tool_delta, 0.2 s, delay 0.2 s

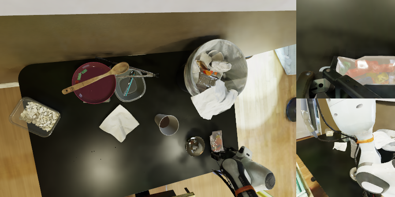R 629 817 -376, 0 100 0, -98 0 -17, 88. Camera 821, 21 98 -5, 98 -21 0

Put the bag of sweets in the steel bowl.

R500502501500500500500
